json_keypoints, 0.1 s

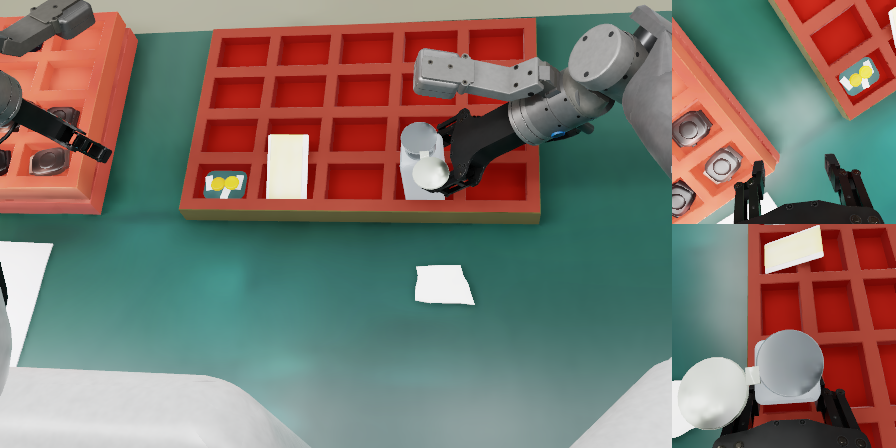R 467 -146 74, 0 71 -71, 100 1 1, 46. L 458 267 142, 22 -13 -97, -49 -87 0, 59. Camera 19 -203 874, 41 19 -89, 9 -98 -16
{"right": {"points": [466.7, -231.4, 158.3, 433.6, -146.5, 73.5, 499.9, -146.2, 73.8]}, "left": {"points": [431.5, 282.0, 258.1, 438.9, 232.4, 142.2, 477.4, 301.1, 142.0]}}

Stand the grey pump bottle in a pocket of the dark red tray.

{"right": {"points": [466.8, -231.3, 158.5, 437.7, -146.5, 73.5, 495.8, -146.2, 73.8]}, "left": {"points": [431.6, 282.0, 258.3, 438.9, 231.9, 142.4, 477.9, 301.5, 142.3]}}
